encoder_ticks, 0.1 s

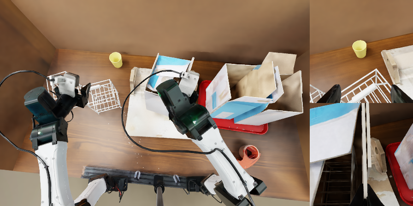R joints 35 98 112 -67 39 41, 388 -100 363, 74 -22 -64, -31 -95 -3, 2. L joints 20 78 78 -29 28 23, 409 302 362, 88 -20 -42, -27 -96 -10, 52. Camera 140 9 924, 32 0 -95, 0 -100 0
2446,3166,3325,1285,2488,2515,2,2271,2937,2932,1719,2364,2306,52

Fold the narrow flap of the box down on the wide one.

2337,3218,3361,1373,2319,2323,0,2359,2945,2826,1882,2309,2231,55
